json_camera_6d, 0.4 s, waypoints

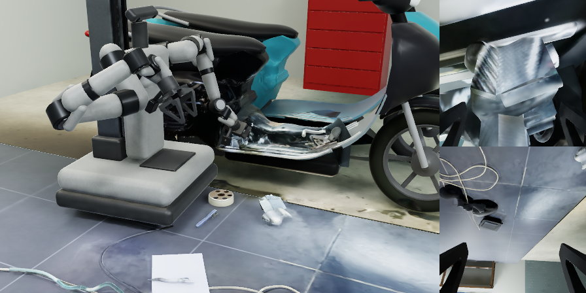R -99 -94 1515, 54 84 6, 36 -29 89, 89. L 99 -55 2402, 30 48 83, -83 -30 47, 90. Camera 905, 0 -94 -34
{"right": {"position": [-0.099, -0.094, 1.515], "rotation": [-0.764, 0.454, 0.458, 0.360, -0.289, 0.887], "gripper": 0.089}, "left": {"position": [0.099, -0.055, 2.402], "rotation": [-0.470, 0.827, -0.310, -0.831, -0.296, 0.471], "gripper": 0.090}}

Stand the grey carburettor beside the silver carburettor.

{"right": {"position": [-0.099, -0.094, 1.515], "rotation": [-0.764, 0.454, 0.458, 0.360, -0.289, 0.887], "gripper": 0.089}, "left": {"position": [0.097, -0.054, 2.403], "rotation": [-0.467, 0.825, -0.317, -0.835, -0.293, 0.465], "gripper": 0.033}}
